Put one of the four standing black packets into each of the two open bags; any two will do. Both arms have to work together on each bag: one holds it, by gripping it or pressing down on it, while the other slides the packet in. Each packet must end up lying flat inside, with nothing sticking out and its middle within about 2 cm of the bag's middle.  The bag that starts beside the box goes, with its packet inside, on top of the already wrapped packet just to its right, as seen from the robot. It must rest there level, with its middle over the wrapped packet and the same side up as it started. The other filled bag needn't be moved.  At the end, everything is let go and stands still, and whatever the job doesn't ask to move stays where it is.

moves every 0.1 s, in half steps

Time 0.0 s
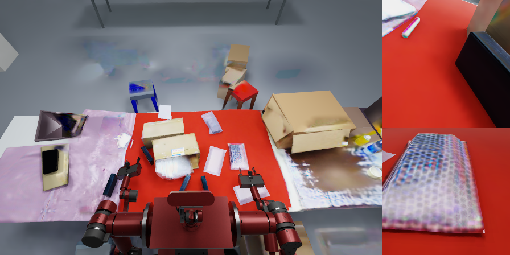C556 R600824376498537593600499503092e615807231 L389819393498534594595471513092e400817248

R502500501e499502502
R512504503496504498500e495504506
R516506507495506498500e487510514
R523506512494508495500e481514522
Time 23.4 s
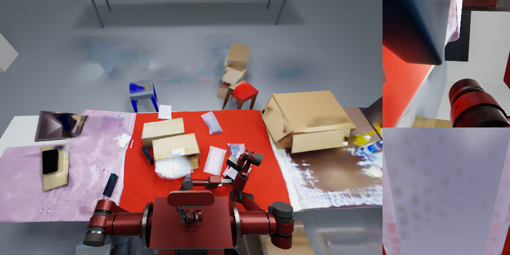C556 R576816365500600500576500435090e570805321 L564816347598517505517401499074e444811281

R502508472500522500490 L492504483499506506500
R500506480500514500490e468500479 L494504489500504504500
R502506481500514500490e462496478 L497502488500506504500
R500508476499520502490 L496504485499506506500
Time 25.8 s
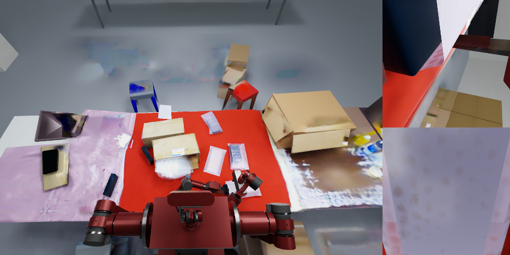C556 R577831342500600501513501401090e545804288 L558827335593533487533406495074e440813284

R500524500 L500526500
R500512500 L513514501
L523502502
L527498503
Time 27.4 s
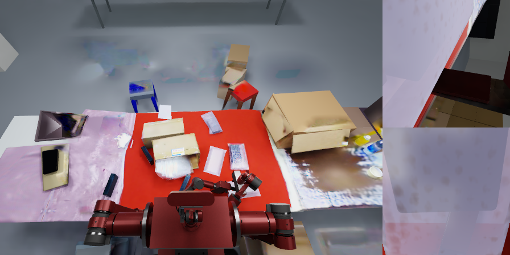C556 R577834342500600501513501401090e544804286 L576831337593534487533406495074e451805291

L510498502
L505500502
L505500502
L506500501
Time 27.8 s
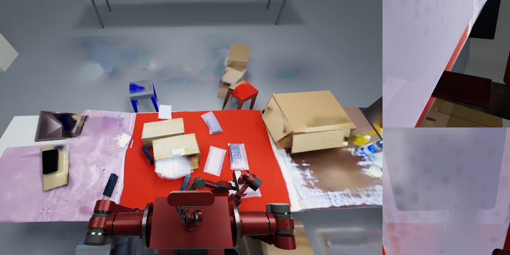C556 R578834343501600501512501401089e545804287 L578831337593534487534406496074e452805292

R509500500 L492498499
R522500501 L479496497
R527500503 L473498497
R523500502 L479500497
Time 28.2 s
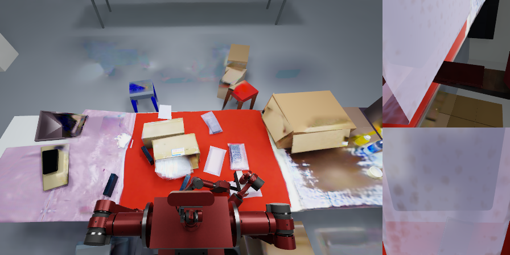C556 R580834342499600501513501401089e547805288 L575829337593533487533406495074e451806290

R523500502 L479500497
R527500503 L475498497
R529500504 L473498497
R523500504 L479498497
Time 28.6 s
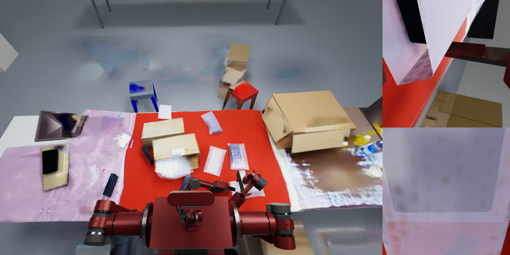C556 R585834343499600501513501401089e550806291 L570829337594533487533406495074e447808289

R519500491500494500490 L484494497
R518500480500490500490 L486486498
R520502476500488500490 L486484498
R515502482500490500490 L490488498
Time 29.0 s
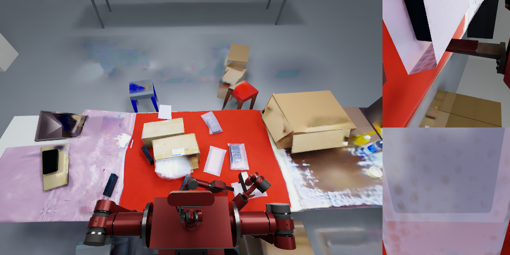C556 R589834340499600501518501402089e554808290 L567826336594533487533406495074e446809287

R514500484498490499490 L490488498
R515500482498488499490 L487486499
R515500481500490500490 L487488499
R513500482500490500490 L490488498
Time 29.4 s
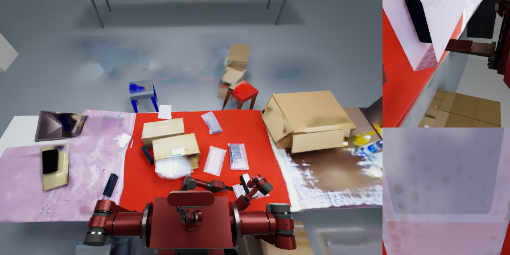C556 R592834337499600501526501403089e557810288 L565823336594533487533406495074e445810286

R510500487500494500490 L494492499
R504502495500498500514
hold
hold
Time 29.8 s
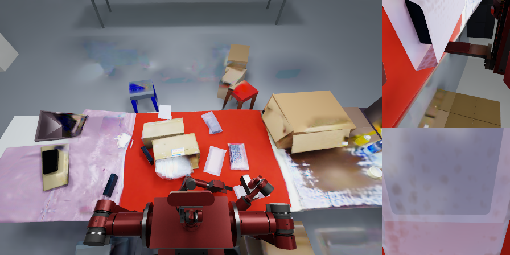C556 R593834335499600501528501404094e559811287 L564822336594533487533406495074e444810286

hold
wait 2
R500492500
R500486500
R500484500
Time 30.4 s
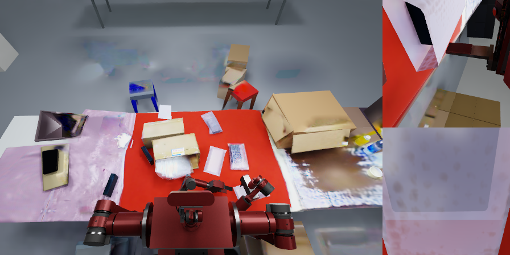C556 R593833335499600500528500404093e559811288 L564822336593533487533406495074e444810286

R502486501
R502488501 Le509496495
R500490500 Le509496495
R500492500
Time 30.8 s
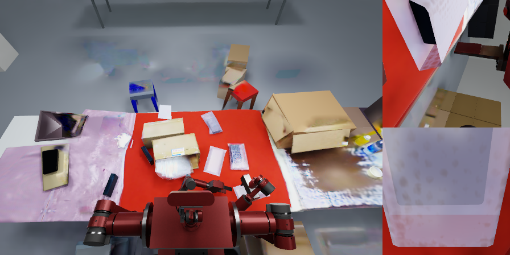C556 R593830335499600500528500404093e560811291 L564823336593534487533406495074e445810285

R500492500
R500492500
R500492500
R502492501
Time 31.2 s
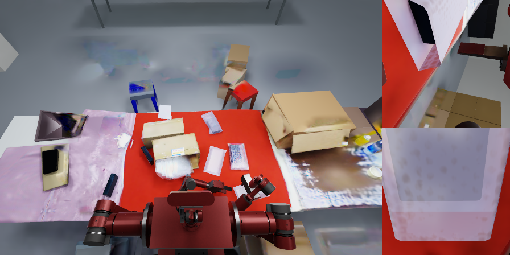C556 R593829335499600500528500404093e561811292 L564823336593534487533406495074e445810285

R502494501e489494510
R500494500e484492510
R497492501
R499492502
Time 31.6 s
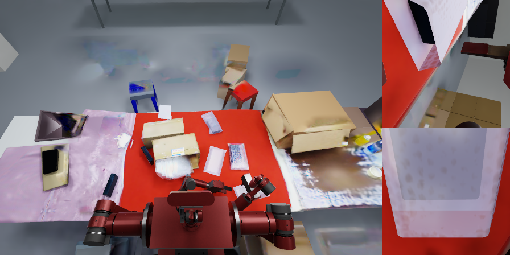C556 R593827335499600500528500404093e560810294 L564823336593534487533406495074e445810285

R500494500
R500494500
R500494500e485492509
R500494500e482490510
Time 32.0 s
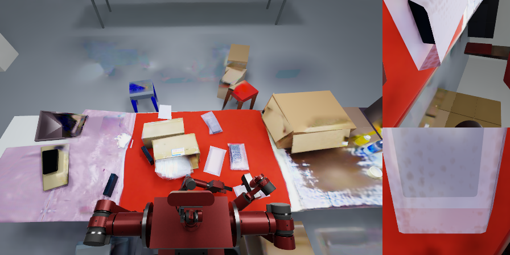C556 R593826335499600499528500404093e559810296 L564823336593534487533406495074e445810285

R498494499
hold
hold
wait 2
L497502503506498501500e496502494
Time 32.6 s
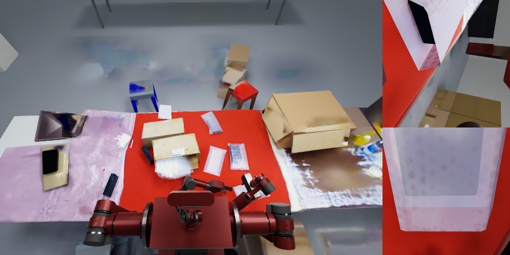C556 R593825335500600500528500404093e558809296 L564823336593534488533406494074e444810284

L485506513525490498500e483512468
L470504524544482496500e467520437
L449494525560476494500e455524410
L434468521573470493500e445520388
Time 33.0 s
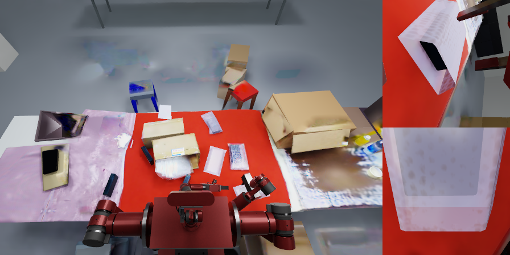C556 R593825335500600500528500404093e558809296 L558822341595531509532410470074e439813274

L419444510575468494500e441512377
L410424501571470497500e441502382
L413416494563472497500e448494396
L426424489549478498500e459490416
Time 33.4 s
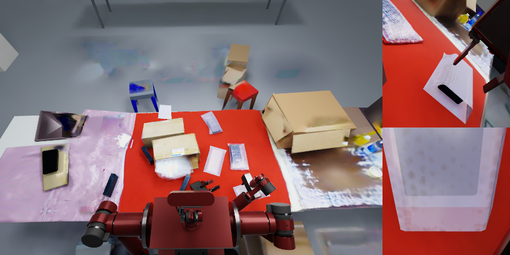C556 R593825335500600500528500404093e558809296 L540806343589513543541436435074e428815250

L452452489529488500500e475492449
L480482495511496500500e489496480
L496498498
hold
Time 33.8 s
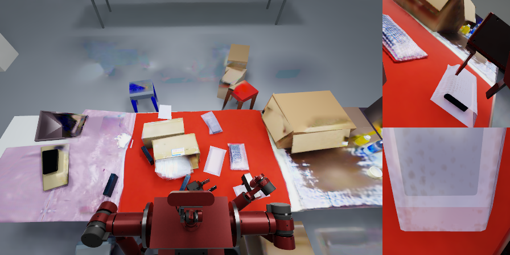C556 R593825335500600500528500404093e558809296 L534800342587507549544444430074e425813242

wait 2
L495500502500496500500e503494488
L478506505503488503500e508484462
L454516505505480509500e514468430
L429526503504472515500e519450403
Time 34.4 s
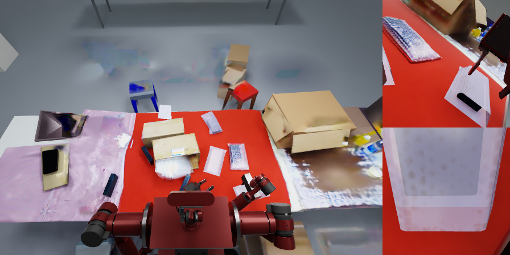C556 R593825335500600500528500404093e558809296 L527802343581510558554449433074e426808233

L409534497505466522500e522430387
L392542486506462531500e526412378
L379546476503464537500e527396381
L375546461501468542500e528386390
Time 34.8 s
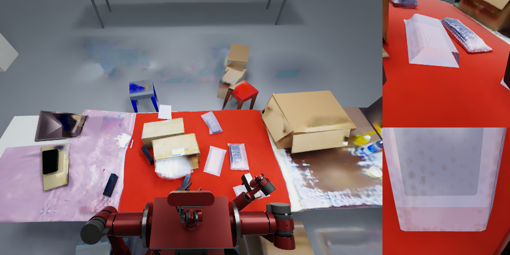C556 R593825335500600500528500404093e558809296 L506809341562521576577465447074e431793212

L379544452499474546500e526382402
L390538446497480545500e525384421
L407528449497486540500e521398439
L432520456497492531500e516420459
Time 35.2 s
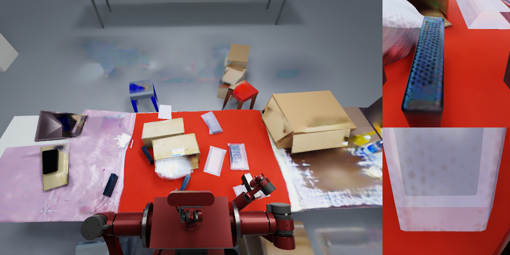C556 R593825335500600500528500404093e558809296 L483817331540538584591493460074e436770195

L460512473496496518500e510450478
L485504489499500508500e504480491
L496500498
hold
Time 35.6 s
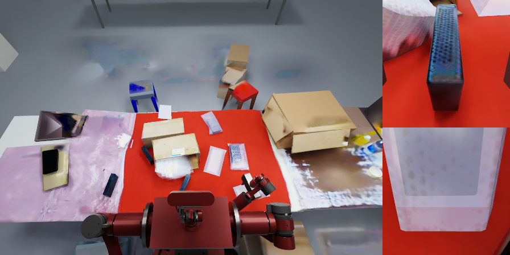C556 R593825335500600500528500404093e558809297 L478818328535542584592501461074e437764192

hold
hold
R498498510502498501500e501500503
R486494535506490501500e506500511
R471488570513478499500e512500523
